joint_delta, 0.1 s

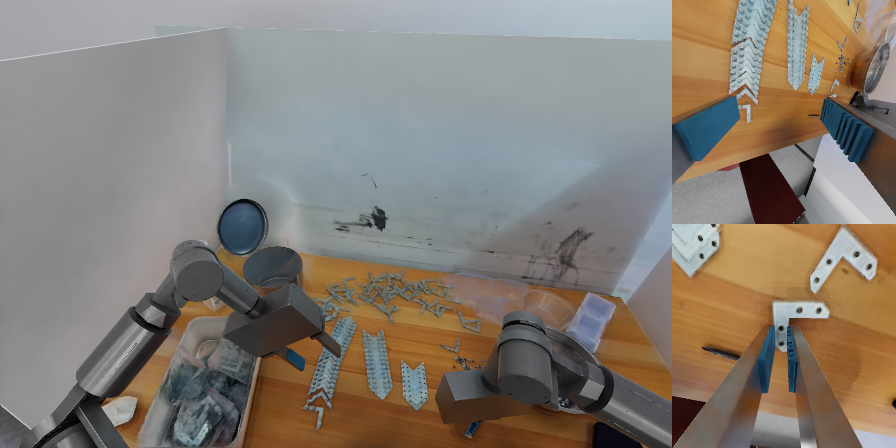R joints 141 -75 28 95 52 -105 -121, 312 -252 30, 0 0 -100, 10 -99 0, 11. L joints -122 -102 128 -91 -37 96 -53, 390 31 136, 0 -57 -82, -1 -82 57, 74. Torso joints 111. Base. Camera 53 0 691, 81 -1 -59, 0 -100 1

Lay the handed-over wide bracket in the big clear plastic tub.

R508499507509508487505489 B500500500
